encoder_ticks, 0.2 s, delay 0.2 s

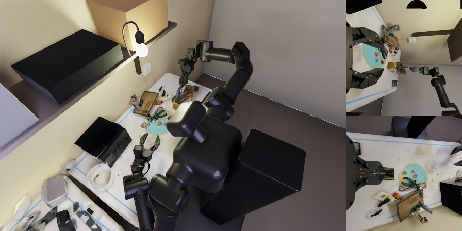R joints -32 -109 44 -95 -40 -5 78, 353 -494 236, 4 37 -93, 99 -12 -1, 2. L joints 10 37 -22 -132 22 18 -33, 315 -49 181, 31 -94 -17, -95 -31 0, 65. Camera -88 354 1123, 32 -51 -80, -85 -52 0
1682,807,2553,966,1597,1988,2938,2,2163,2473,1796,545,2294,2256,1667,65

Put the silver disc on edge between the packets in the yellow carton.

1681,798,2567,998,1596,1981,2940,0,2163,2473,1796,545,2294,2256,1667,65
